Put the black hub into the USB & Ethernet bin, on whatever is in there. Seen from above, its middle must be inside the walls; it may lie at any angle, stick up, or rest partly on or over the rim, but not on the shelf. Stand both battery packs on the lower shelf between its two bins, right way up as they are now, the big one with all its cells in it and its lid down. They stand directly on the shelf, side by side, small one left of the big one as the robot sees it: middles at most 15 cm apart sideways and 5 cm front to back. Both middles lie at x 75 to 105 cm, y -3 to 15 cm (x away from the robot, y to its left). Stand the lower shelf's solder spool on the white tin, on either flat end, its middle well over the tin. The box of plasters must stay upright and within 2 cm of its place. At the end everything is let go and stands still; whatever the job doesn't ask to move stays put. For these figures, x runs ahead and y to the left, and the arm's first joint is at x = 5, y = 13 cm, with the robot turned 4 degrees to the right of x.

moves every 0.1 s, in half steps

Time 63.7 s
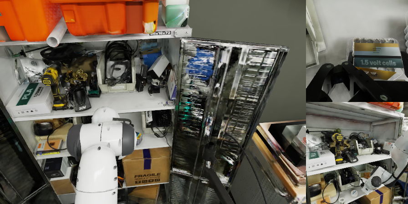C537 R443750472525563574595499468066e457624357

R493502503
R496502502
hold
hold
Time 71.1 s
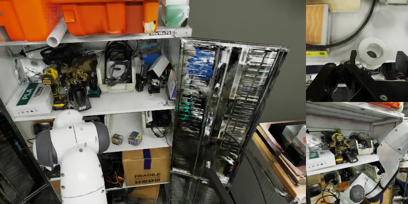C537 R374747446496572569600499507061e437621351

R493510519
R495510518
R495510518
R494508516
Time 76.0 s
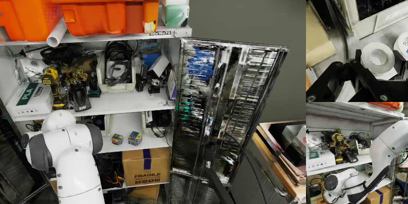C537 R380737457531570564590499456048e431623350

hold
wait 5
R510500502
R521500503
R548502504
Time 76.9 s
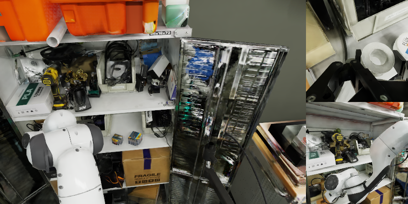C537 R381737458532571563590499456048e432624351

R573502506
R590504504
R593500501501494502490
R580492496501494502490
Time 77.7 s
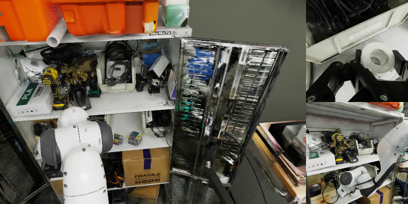C537 R401740461533571562589498455048e440621352

R529490482
R521494484504496503490
R517498483504496503490
R515502484504496505490
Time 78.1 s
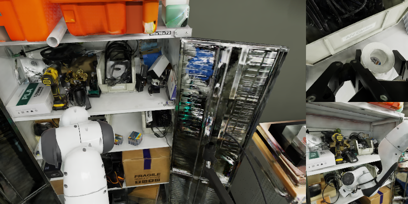C537 R403741461533571562590497456048e441621352

R514504487504496505490
R512506488504496505490
R507508488
R506506489
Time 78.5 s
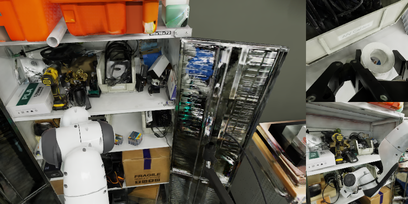C537 R404742461533571563590498456048e441621352

R504504489
R502502490
R502502490
R504502489
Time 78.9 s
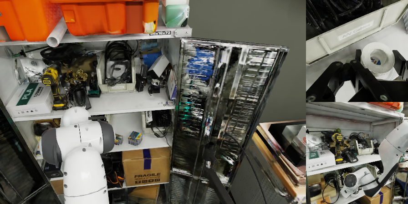C537 R404742461531570564590500457048e441620352

R503502488
R503502488
R502502490
R501502493
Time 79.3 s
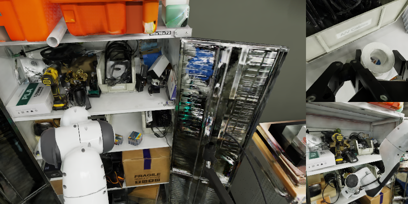C537 R405742460530570564590500457048e441619351

R500502496
hold
hold
hold
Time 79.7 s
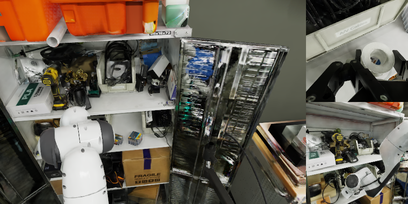C537 R405742459530570564590500457048e441619351

R500502500498502501522
R500502500498502501522
R500502500498502501522
R499500503500502500515
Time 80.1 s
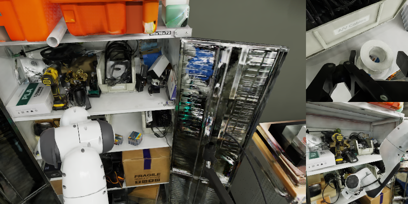C537 R405743458530571564590500457066e441619351

R499496507500502500506
R497494508
R497494508
R498494510
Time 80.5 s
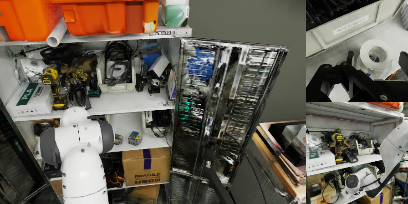C537 R405743458531571563590500456069e441619351

R497494508
R498498505
hold
hold
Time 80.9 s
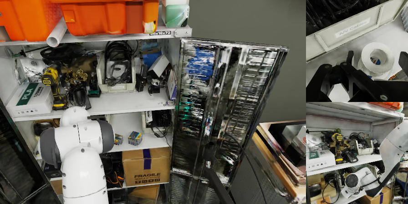C537 R405742459531571564590501456069e441619351

R496498495
R495492489
R486478471
R481464454
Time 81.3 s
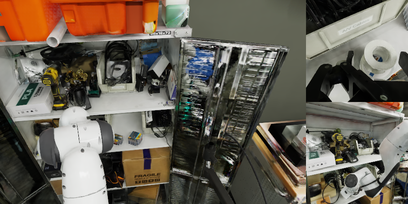C537 R403742458530571564590501457069e440618350

R477448436
R478436420
R480428410
R485426406
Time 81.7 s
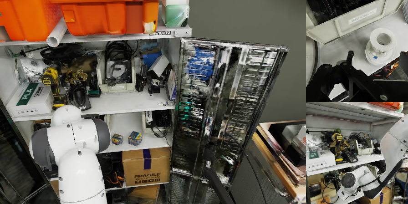C537 R396735450529571564590501457069e439613346

R494436417
R503448430
R514466449
R520480467
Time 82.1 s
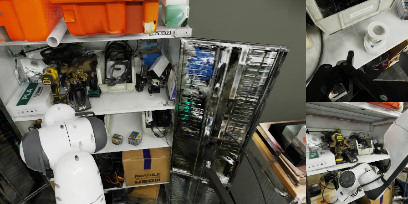C537 R393729443530571564591500458069e439607340

R520488477
R518492483
R517492483
R517492483
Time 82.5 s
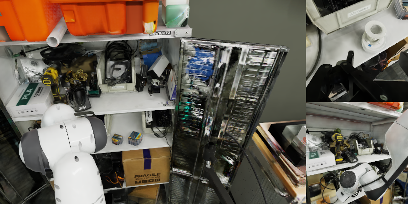C537 R394728442530571563591499457069e439606339

R514492487
R511492490
R506494495
R504498498
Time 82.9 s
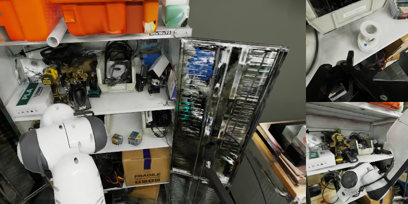C537 R396727440531571564590499456069e440605338

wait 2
R497502504
R497502504
R495502503
R495502503
R495502503
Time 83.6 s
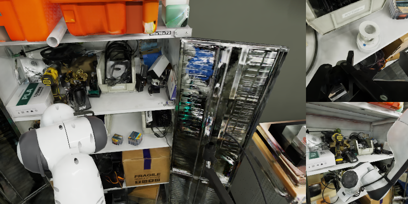C537 R396727440531571564590500456069e440604337

R497502504
R497502504
R500502504
R497502504
R497502504
R497502504
R497502504
R497502504
R497502504
R497502504
R497502504
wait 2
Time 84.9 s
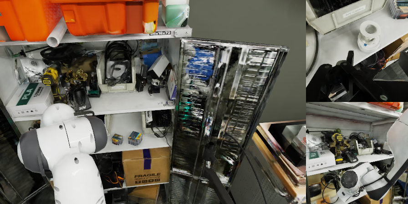C537 R396727440531571564590500456069e440605338

done
